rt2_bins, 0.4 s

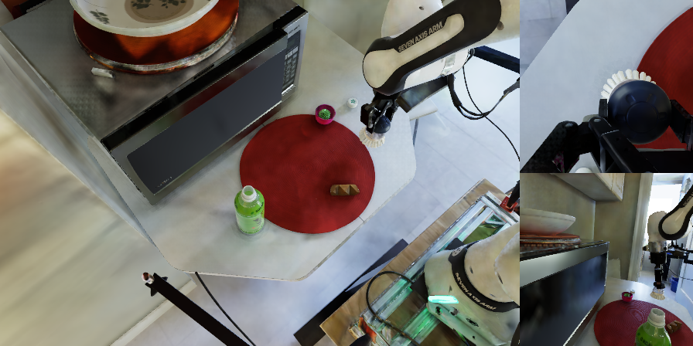R 378 -155 108, -19 3 -98, 10 100 1, 59. Camera 191 410 826, 34 -29 -89, -64 -77 0

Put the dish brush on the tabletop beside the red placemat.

0 134 90 126 128 128 144 200
